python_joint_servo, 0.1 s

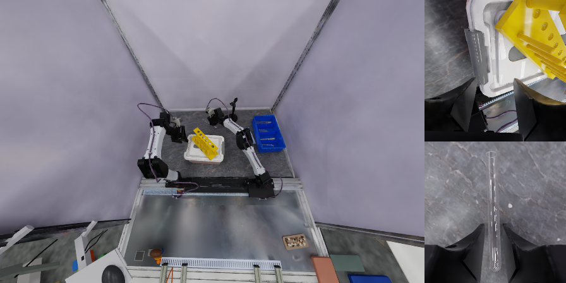R joints 30 154 136 -22 -15 -14, 557 69 40, 49 61 -62, 78 -63 0, 26. L joints 4 83 82 -77 27 5, 254 249 220, 23 -45 -86, -12 -90 43, 51. Camera -164 12 955, 49 4 -87, 1 -100 -4
right.servo_j([0.528, 2.696, 2.374, -0.389, -0.260, -0.244])
right.gripper.move(0.026)
left.servo_j([0.076, 1.443, 1.437, -1.341, 0.474, 0.086])
left.gripper.move(0.051)

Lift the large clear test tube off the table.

right.servo_j([0.527, 2.743, 2.362, -0.359, -0.276, -0.256])
right.gripper.move(0.000)
left.gripper.move(0.050)
